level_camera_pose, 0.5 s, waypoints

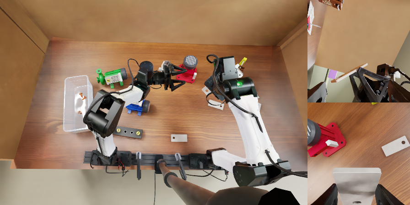R 261 661 336, 14 86 49, 68 28 -68, 40. L 132 684 393, 100 2 9, -1 -94 35, 63. Camera 930, -1 93 36, 100 1 0
R565665334514586549568528432040 L533671348600502509499406535063

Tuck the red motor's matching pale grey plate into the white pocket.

R563667339489574567533566432029 L533671348600502509499406535064
